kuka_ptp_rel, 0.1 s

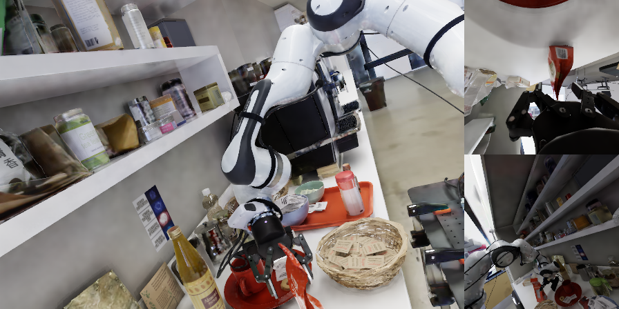R joints -34 44 41 -118 29 126 -135, 475 223 122, -35 75 -56, -90 -43 -2, 74. Camera 253 757 551, 39 -90 -20, -88 -30 -37

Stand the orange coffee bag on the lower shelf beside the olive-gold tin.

PTP_REL {A1 0.04, A2 -0.07, A3 0.41, A4 -0.46, A5 0.15, A6 0.59, A7 0.40}
GRIP(70.4)
